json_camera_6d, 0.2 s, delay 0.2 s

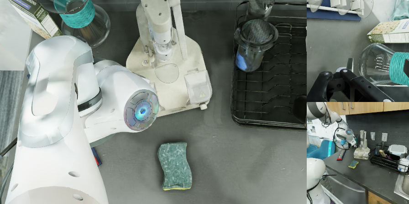R -173 -95 845, -46 -31 83, -32 -82 -48, 82. Camera 888, -10 -31 -95
{"arm": {"position": [-0.173, -0.095, 0.845], "rotation": [-0.829, 0.485, -0.277, -0.317, -0.817, -0.483], "gripper": 0.082}}

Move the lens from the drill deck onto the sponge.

{"arm": {"position": [-0.123, -0.070, 0.822], "rotation": [-0.631, 0.772, -0.072, -0.630, -0.565, -0.533], "gripper": 0.082}}
